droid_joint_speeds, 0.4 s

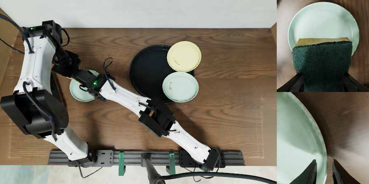R joints 57 152 137 -56 2 88, 315 239 27, 19 23 -95, -48 -83 -29, 19. L joints 12 113 103 -81 1 -55, 367 328 168, 0 -1 -100, 92 -39 0, 42. Camera 63 36 787, 32 0 -95, 1 -100 0

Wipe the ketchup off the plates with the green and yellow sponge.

[0.00, -0.08, 0.08, -0.15, 0.00, 0.00, 0.78, 0.00, 0.00, 0.00, 0.00, 0.00, 0.00, 0.66]
